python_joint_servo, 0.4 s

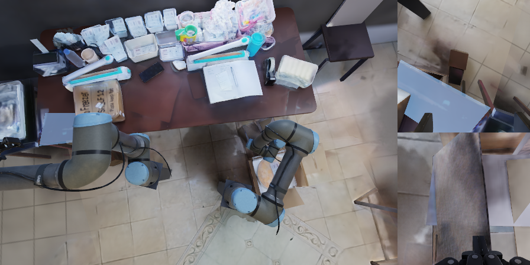R joints -103 -172 -107 19 102 -44, 480 -476 -397, 25 15 -96, 53 -85 0, 0. L joints 18 -94 -84 -92 89 238, -29 819 339, 0 -1 -100, -77 64 0, 87. Camera 81 -27 1258, 19 5 -98, 24 -97 0
right.servo_j([-1.798, -3.001, -1.860, 0.335, 1.776, -0.772])
right.gripper.move(0.000)
left.servo_j([0.316, -1.643, -1.467, -1.606, 1.545, 4.149])
left.gripper.move(0.087)

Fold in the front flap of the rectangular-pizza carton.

right.servo_j([-1.819, -3.038, -1.786, 0.282, 1.767, -0.796])
left.gripper.move(0.088)
